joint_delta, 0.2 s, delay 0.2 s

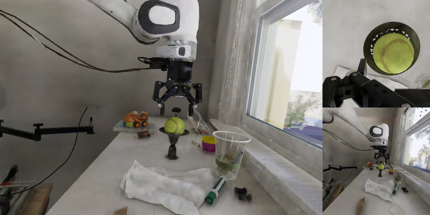R joints 13 -5 -15 -119 -1 116 92, 536 -21 133, 2 0 -100, 100 -5 2, 87. Camera 317 -586 240, 28 95 -14, 96 -27 8

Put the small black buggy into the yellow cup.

R501489502542496439503501
